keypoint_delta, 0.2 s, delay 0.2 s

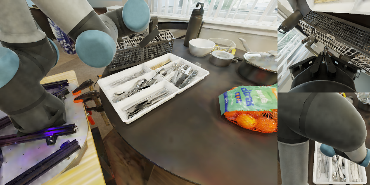R -1 169 629, 2 37 93, -79 57 -21, 3. Camera 382, -2 70 71, 100 3 0

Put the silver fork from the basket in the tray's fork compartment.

R494444479497502500505497502
